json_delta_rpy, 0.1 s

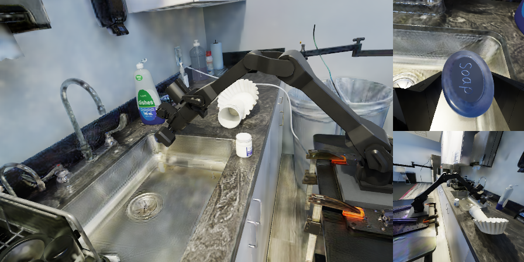R 625 -73 25, 77 -1 -64, 1 -100 4, 53. Camera 206 542 401, 37 -81 -45, -93 -35 -13

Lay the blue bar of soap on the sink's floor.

{"arm": {"position": {"x": 1.9, "y": 9.7, "z": -26.6}, "rotation": {"roll": 0.9, "pitch": -0.3, "yaw": -0.1}, "grip": 0.55}}
